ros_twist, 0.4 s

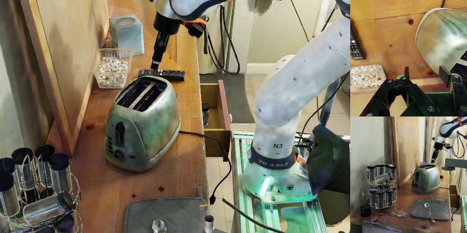R 353 -197 207, 27 -1 -96, 3 100 0, 59. Camera 213 959 874, 6 -80 -60, -100 -7 0

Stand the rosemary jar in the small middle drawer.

twist: {linear: {x: 0.108, y: 0.260, z: 0.079}, angular: {x: -0.02, y: -0.02, z: -0.03}}
gripper: {position: 0.059}
